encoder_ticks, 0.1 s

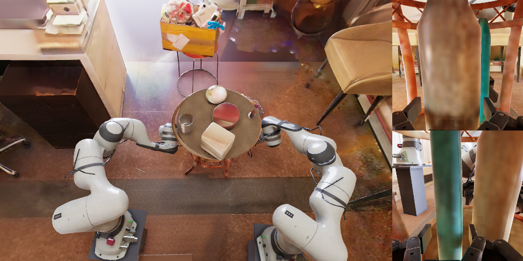R joints 146 -84 -138 -85 23 112 -138, 518 -130 307, -34 93 -16, 94 34 0, 58. L joints -156 -93 126 -88 -51 140 149, 570 -65 333, 2 -100 -3, -100 -2 1, 88. Camera -121 15 1568, 50 3 -86, 10 -99 2
3706,1090,474,1079,2309,3318,482,58,272,987,3479,1052,1472,3645,3747,88

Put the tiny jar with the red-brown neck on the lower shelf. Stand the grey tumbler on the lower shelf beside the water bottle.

3706,1091,474,1079,2309,3317,482,58,276,989,3481,1048,1473,3647,3751,88
